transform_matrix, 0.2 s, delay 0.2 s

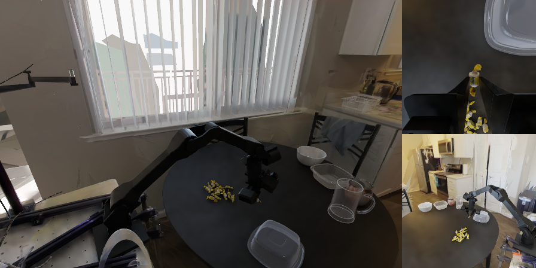R 506 -106 93, 19 -4 -98, -93 -34 -16, 12. Camera -38 -506 644, 52 76 -39, 83 -56 1
matrix: 0.324 -0.928 0.185 0.506 -0.941 -0.337 -0.040 -0.106 0.099 -0.161 -0.982 0.093; gripper: 0.012

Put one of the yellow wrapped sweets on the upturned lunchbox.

matrix: 0.685 -0.713 0.151 0.463 -0.709 -0.700 -0.085 -0.214 0.166 -0.049 -0.985 0.105; gripper: 0.000
